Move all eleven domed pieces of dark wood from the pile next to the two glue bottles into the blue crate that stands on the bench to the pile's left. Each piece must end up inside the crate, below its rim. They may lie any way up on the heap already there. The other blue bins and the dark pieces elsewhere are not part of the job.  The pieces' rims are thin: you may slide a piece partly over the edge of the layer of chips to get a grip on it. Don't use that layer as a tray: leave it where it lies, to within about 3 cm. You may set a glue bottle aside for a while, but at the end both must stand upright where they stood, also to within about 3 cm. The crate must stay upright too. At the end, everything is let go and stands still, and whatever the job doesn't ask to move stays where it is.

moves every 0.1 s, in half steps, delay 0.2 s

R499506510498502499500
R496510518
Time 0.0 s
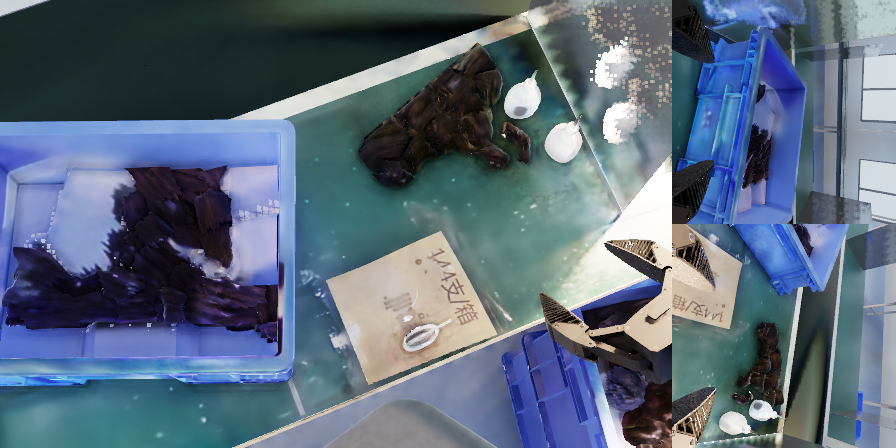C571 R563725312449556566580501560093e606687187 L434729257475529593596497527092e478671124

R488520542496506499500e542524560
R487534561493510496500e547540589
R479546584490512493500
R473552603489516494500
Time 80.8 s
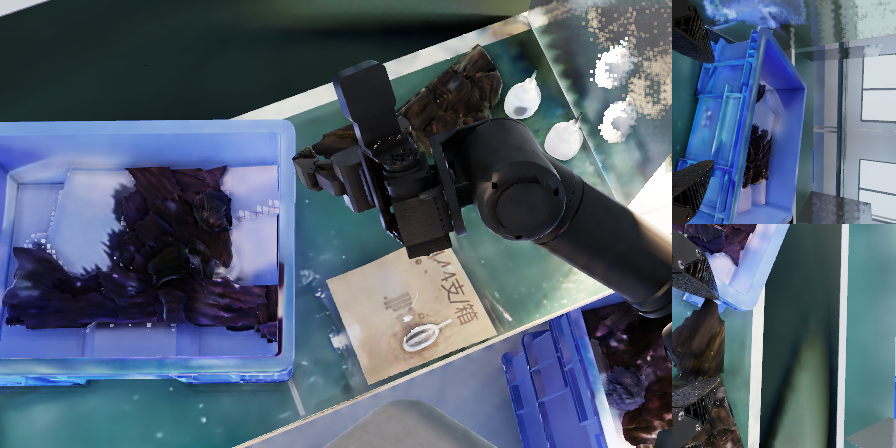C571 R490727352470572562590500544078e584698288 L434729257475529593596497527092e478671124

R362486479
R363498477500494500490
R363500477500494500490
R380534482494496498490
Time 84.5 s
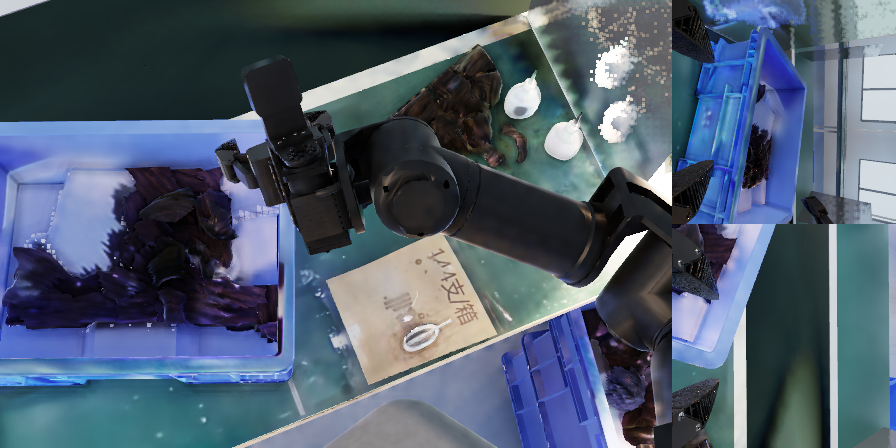C571 R485732359477572565594499534076e579694294 L434729257475529593596497527092e478671124

R626528540497524501491
R623542542496530501494
R613568534489536501500
R607582532485542500500
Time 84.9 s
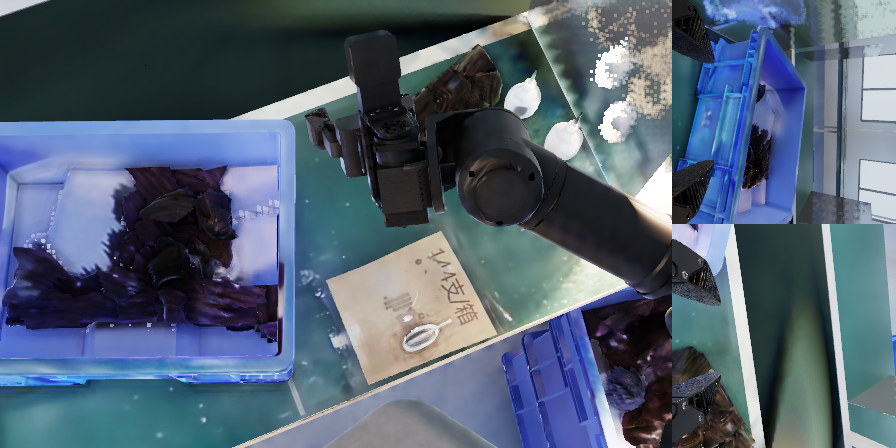C571 R513738368489573567599501515065e593695288 L434729257475529593596497527092e478671124

R598594527484544499500e489532475
R588596526484544499500e475534479
R572584519485538500500
R560566515488530498500
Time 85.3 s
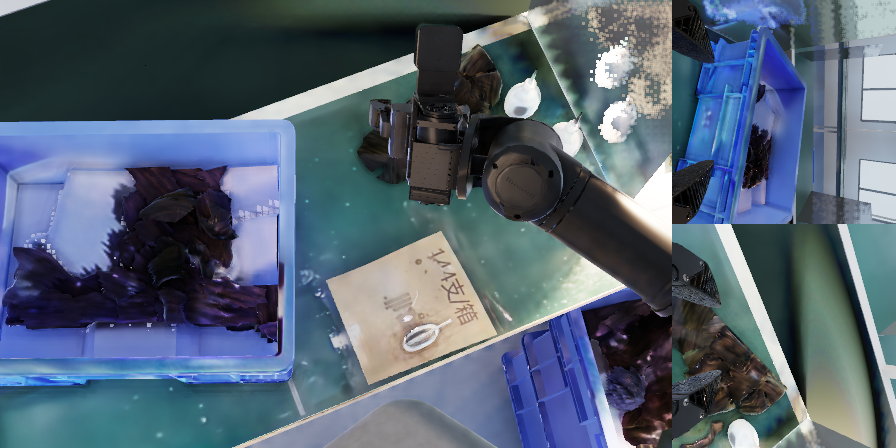C571 R530753374506579560599501488065e594698284 L434729257475529593596497527092e478671124

R539542510492520499500
R525528508496512501500
R511510506499506502500
R504504501
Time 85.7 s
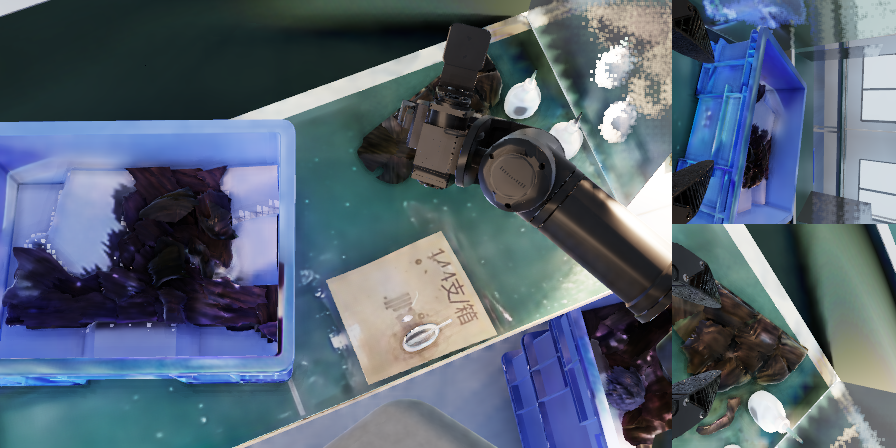C571 R539763376516583554596500472064e591701283 L434729257475529593596497527092e478671124

hold
hold
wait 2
R499504504500500500460
R501506509500500500460
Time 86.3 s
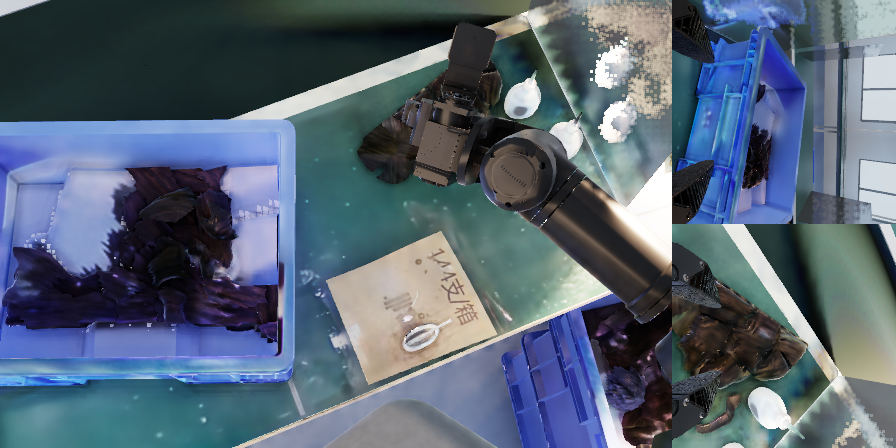C571 R540764376516583554596500471061e591701283 L434729257475529593596497527092e478671124

R504518520498500499460
R506528527499500497475
R506536521501500498486
R504540514500500500494
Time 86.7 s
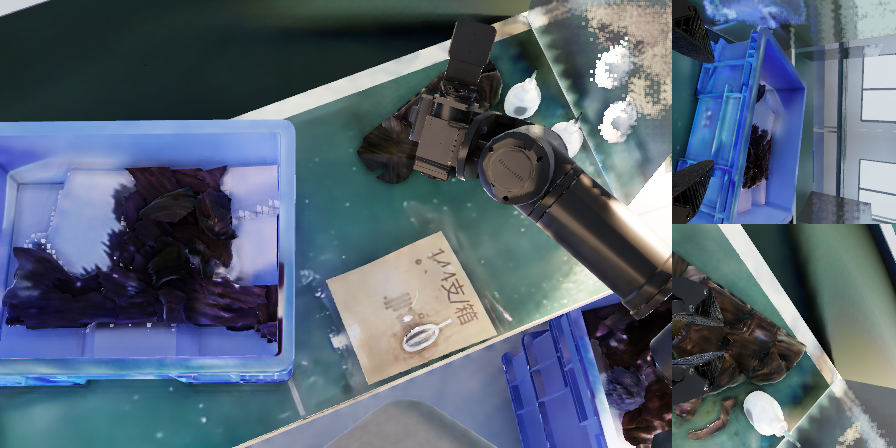C571 R540767380516583554596500471019e589701284 L434729257475529593596497527092e478671124

R503534505
R503522503
R499510497
R496504492
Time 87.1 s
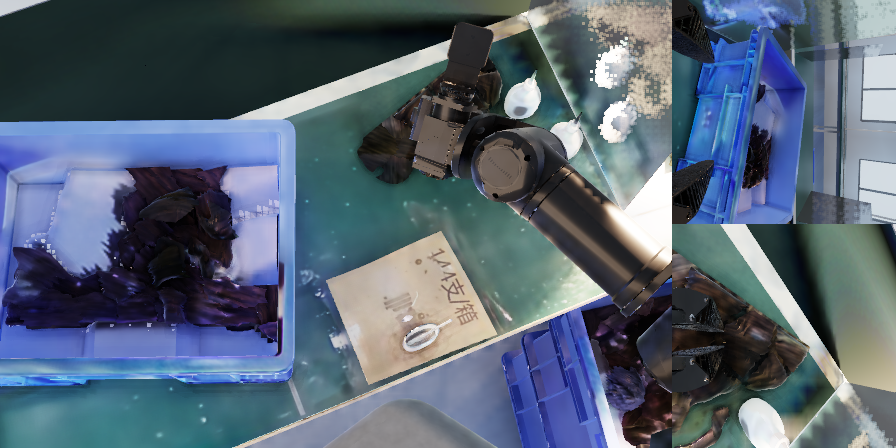C571 R541773382516583554596501471014e587701285 L434729257475529593596497527092e478671124

R490504480
R486504470
R484506457
R485506449
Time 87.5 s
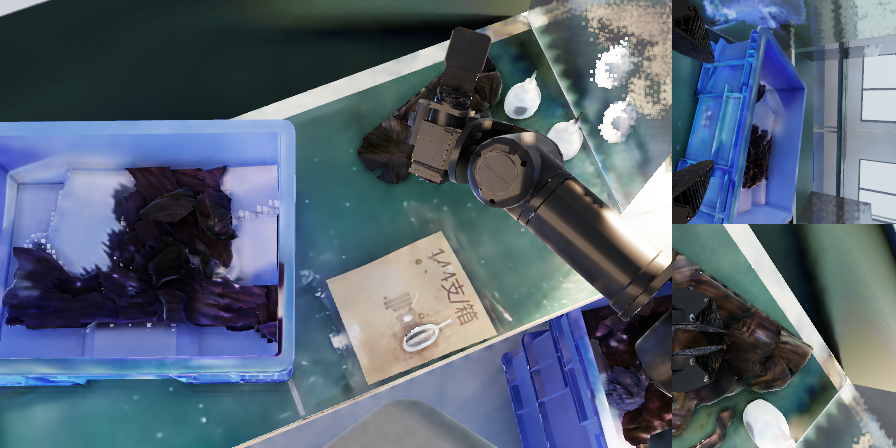C571 R539773379516582554596501471014e588703283 L434729257475529593596497527092e478671124

R490508453
R494506460
R497506470
R499506479
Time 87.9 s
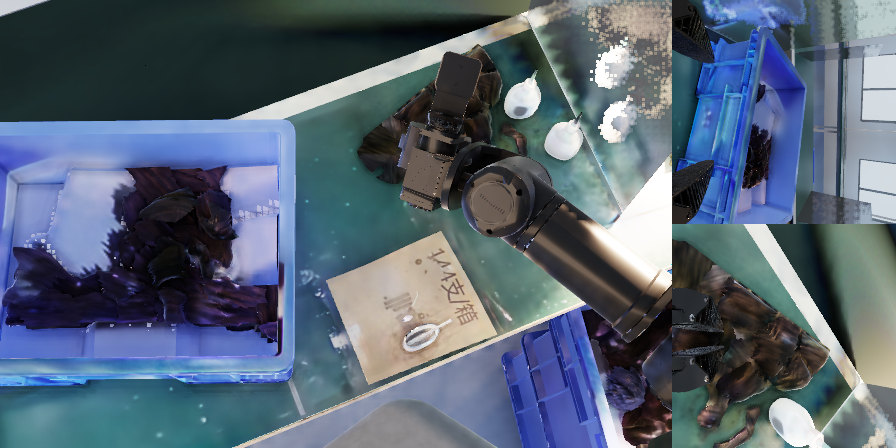C571 R537773372516582555596501471014e589704280 L434729257475529593596497527092e478671124

R501496490
R504488499
R504476501
R503466503e500500500
